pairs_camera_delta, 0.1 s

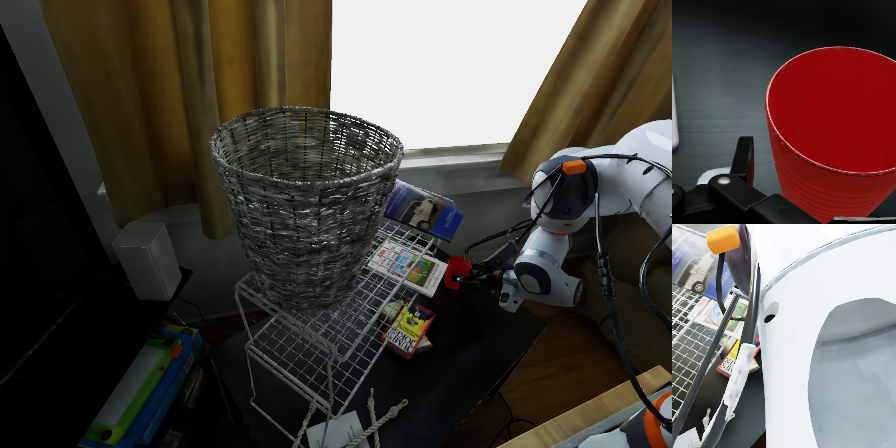R 417 161 1126, -58 -5 82, 77 -36 52, 90. Camera 868, 5 -79 -61

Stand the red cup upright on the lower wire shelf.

position x=-8 y=+3 z=+11 rotation rx=-0.5 ry=-0.3 rz=-0.5 grip=-1
